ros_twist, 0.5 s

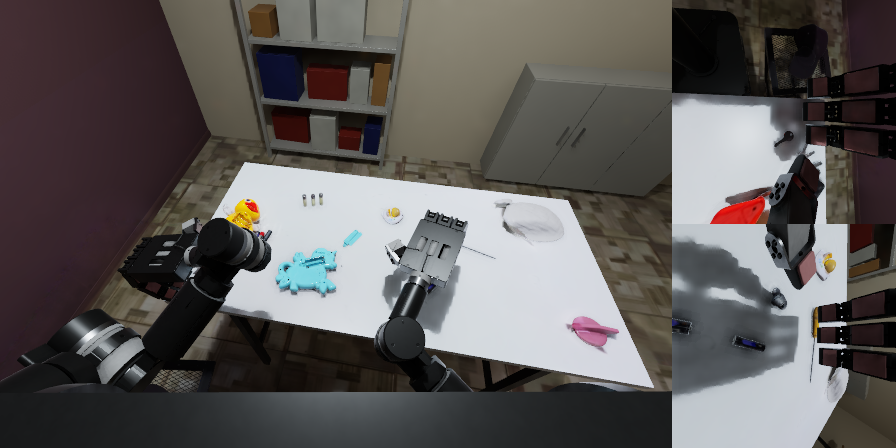R 569 -232 79, 90 29 -34, 27 -96 -10, 57, tips -24 92 161, -24 148 175, -28 172 152, -26 191 124. L 514 393 61, 81 25 -52, 52 -70 48, 33, tips -19 -100 155, -33 -130 148, -40 -147 122, -38 -169 98. Base. Camera 111 2 738, 64 0 -77, 0 -100 0

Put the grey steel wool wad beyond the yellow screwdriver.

right_twist: {linear: {x: 0.000, y: 0.000, z: 0.000}, angular: {x: 0.00, y: 0.00, z: 0.00}}
right_gripper: {position: 0.056}
right_thumb: {thumb_x: 0.000, thumb_y: 0.000, thumb_z: 0.000}
right_index: {index_x: 0.000, index_y: 0.000, index_z: 0.000}
right_middle: {middle_x: 0.000, middle_y: 0.000, middle_z: 0.000}
right_ring: {ring_x: 0.000, ring_y: 0.000, ring_z: 0.000}
left_twist: {linear: {x: 0.005, y: 0.001, z: 0.091}, angular: {x: 0.00, y: -0.02, z: 0.00}}
left_gripper: {position: 0.033}
left_thumb: {thumb_x: 0.000, thumb_y: 0.000, thumb_z: 0.000}
left_index: {index_x: 0.000, index_y: 0.000, index_z: 0.000}
left_middle: {middle_x: 0.000, middle_y: 0.000, middle_z: 0.000}
left_ring: {ring_x: 0.000, ring_y: 0.000, ring_z: 0.000}
cmd_vel: {linear: {x: 0.000, y: 0.000}, angular: {z: 0.000}}
